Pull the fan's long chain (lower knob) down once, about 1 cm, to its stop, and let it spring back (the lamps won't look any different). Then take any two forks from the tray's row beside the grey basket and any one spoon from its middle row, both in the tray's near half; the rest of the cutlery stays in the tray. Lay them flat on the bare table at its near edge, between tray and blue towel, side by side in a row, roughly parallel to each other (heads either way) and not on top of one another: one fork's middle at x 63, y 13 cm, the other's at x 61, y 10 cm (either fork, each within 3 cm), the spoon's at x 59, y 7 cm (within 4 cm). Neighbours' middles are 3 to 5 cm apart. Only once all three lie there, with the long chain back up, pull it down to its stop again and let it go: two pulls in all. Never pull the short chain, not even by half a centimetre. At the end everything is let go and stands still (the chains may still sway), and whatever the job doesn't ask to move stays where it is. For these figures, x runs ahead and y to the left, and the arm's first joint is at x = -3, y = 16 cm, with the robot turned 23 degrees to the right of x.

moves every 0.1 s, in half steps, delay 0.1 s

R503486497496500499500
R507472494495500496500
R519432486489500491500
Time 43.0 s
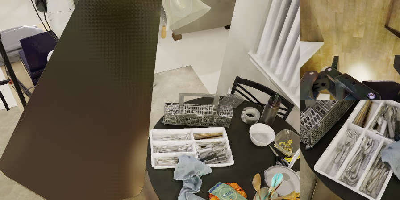C546 R423781468491599494591510541088e395672579

R528392479480498485500
R544348477471498480500
R553320480467496474500
R561308488464496471500
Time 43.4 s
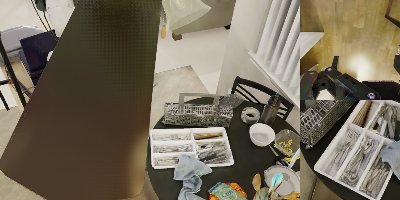C546 R427765462498598482591510540088e392672585

R563306493463494470500
R564310498461492469500
R568314497460492471500
R572318499456490469500
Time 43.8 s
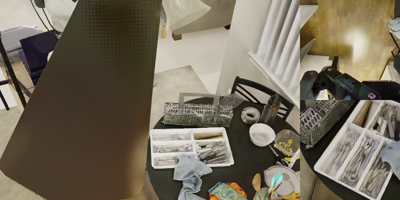C546 R436737459511592462591505540088e387674596

R574318499455490467500
R576320505453490466495
R576320509453490466495
R580320515451490465487
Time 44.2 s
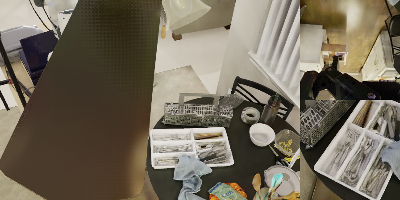C546 R447711457526577442590503544083e383677603

R581320518450490465492
R584322523450490463485
R584326527450490463492
R585328530448490462486
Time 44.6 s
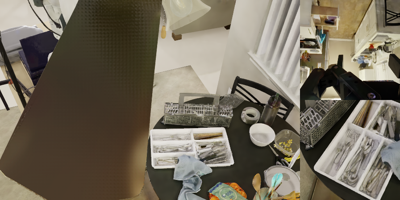C546 R459684458541553425587501549068e380679607

R588328533447490461492
R583340535448490462487
R579352534452490464494
R567380527461490469491
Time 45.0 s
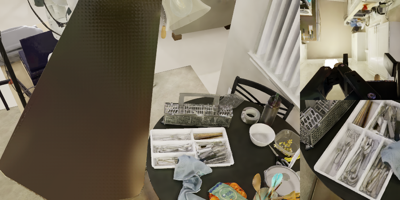C546 R472659463552521417585501553055e381679607

R560404518466492473500
R545432507478494480495
R532450502484496485500
R519464497494498489500
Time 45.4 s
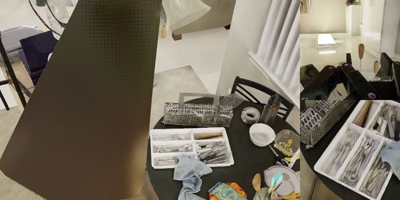C546 R479649466556503417583503556050e383678605

R510472496497498492500
R506478496499500493500
R506480496500500494500
R506482496500500494500
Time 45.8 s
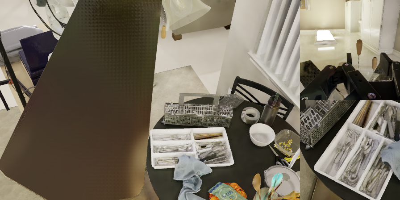C546 R480648466556501417582503556050e383677604

R506484496500500494500
R506486496
R504492495
R501496496
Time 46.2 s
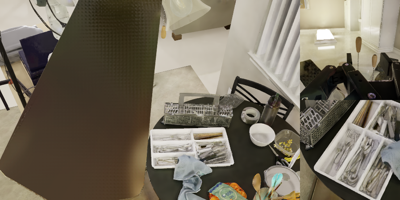C546 R481646466557500418582500557050e384677604

hold
hold
R496500500
hold
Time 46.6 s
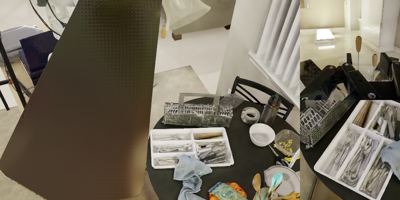C546 R481645465557500418582500557050e384677603

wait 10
R507500488
R517500474
R534498449
R551498421
R564496401500500500495
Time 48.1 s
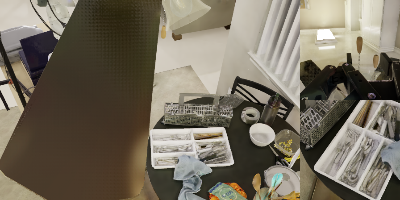C546 R482646462556500417583500556050e387675600

R573494389498500499495
R572492391498498499493
R566490399
R553488422
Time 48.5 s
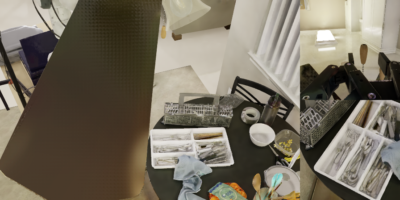C546 R491646449556501417583499556043e394672589

R540488443
R527490466497500501460
R518492481497500501460
R513496490497500503460
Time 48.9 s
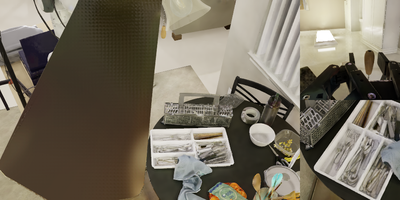C546 R495645443556500417583499556022e398672582

R509498493497500501473
R509500493499498502485
R509500493499498502485
R509500493499498502485
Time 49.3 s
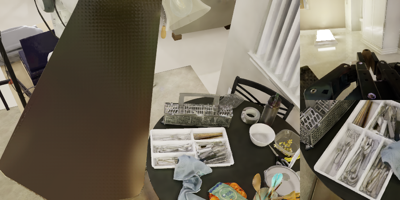C546 R495645443556500417583499556016e399672581

R507500492
R507500494
R503500497
hold
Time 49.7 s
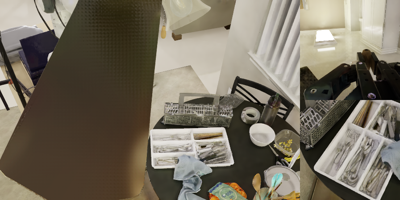C546 R496645441557500418582499557016e399672580

R501522503
R501544503
R500566504
R500590504
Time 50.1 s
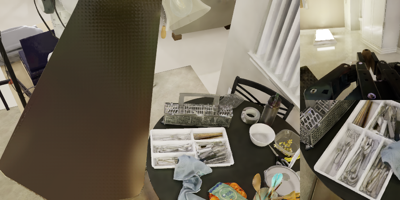C546 R496646441557498418582499557016e399672579

R500608506
R499614508504500506490
R499604508508500507490
R500604506511502509490
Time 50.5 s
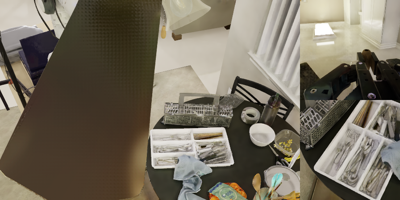C546 R496648441557492418582499557016e400672578

R499604502514502512490
R500604500514502512490
R498604499516502513490
R498604499516502513490
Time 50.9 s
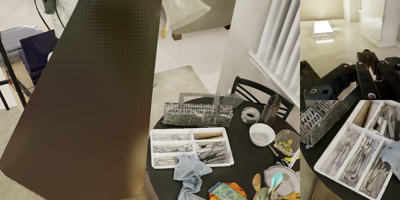C546 R496648442557491418582500557016e400672578

R498604499516502513490
R498604499516502513490
R498550499516502513534
R498496499516502513534
R489500511514502512534
R478498528510502508525
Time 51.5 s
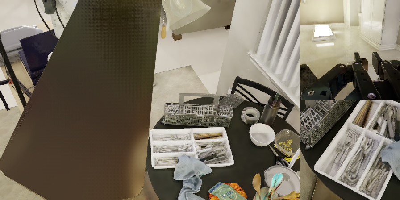C546 R497648441557497418582500557037e400672579

R457518565506500507513
R440542595508500507500
R453592621516496519500
R470632639524492531500
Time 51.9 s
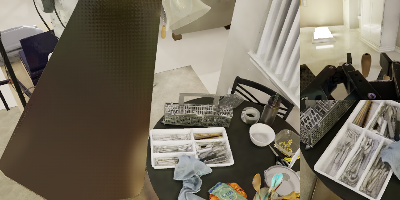C546 R494648447558499419581500558050e396672584

R495664642530488542500
R509676637533486548500
R517678630532486549500
R522676621532486549500
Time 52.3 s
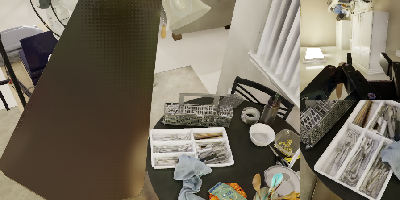C546 R499670465562525425576507565050e388674595

R524676617530484549500
R525674616530484549500
R520676611529484546500
R516676610527484545500
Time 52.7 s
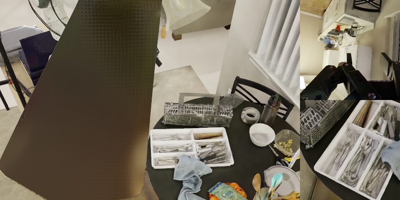C546 R507695480559551437567512573050e384675598

R509674605523484544500
R507674602522482541500
R503674594518482540500
R505678590519482538500
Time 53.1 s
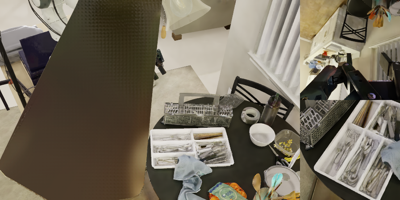C546 R511719495552569450557515581050e384675598

R504682586518482535500
R502686585518480535500
R501688584516480535495
R497690583517480533495
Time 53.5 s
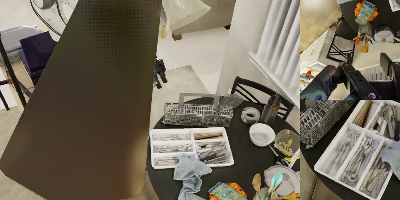C546 R515748509543582463544516588047e389673593

R493686581515480532493
R493682577514480529500
R492680574511478526495
R491682572512478524500
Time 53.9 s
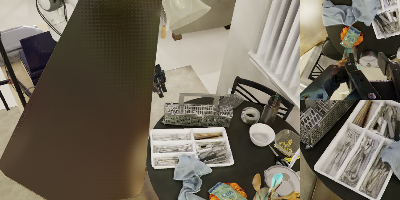C546 R516770520535590473534515593043e396672587

R489686571510478523495
R487686570510478523500
R487684570511478522500
R486682568511482522500
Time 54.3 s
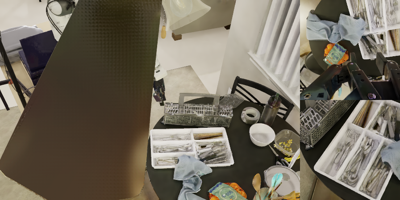C546 R516800532525595482517514598038e411674575

R486682568511484520495
R488682568511484520495
R493678566513484520493
R497676566514486519500
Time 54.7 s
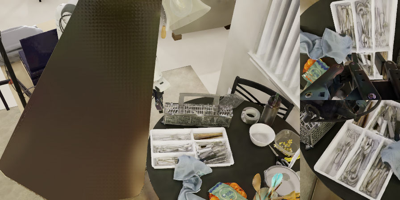C546 R514824541517598488506511599033e426679564

R502678565514486519495
R502680570513484520500
R503680568512486518495
R504676566509488516500
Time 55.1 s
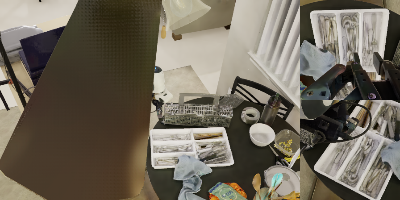C546 R514850551507600495495505600028e445693555

R504676560508492512500
R505678556507492509500
R506670550506496507500
R506662543505498504500
